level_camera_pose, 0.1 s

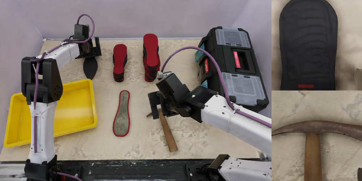R 126 594 239, -11 88 45, 97 -1 25, 90. L -267 672 615, -13 73 68, 98 1 19, 89. Camera 694, 0 87 49, 100 0 0
R532649310489588545597499525090 L433668404487573568598501519089

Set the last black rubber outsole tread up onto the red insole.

R531651310487588545597500526090 L433668404487573568598501519090
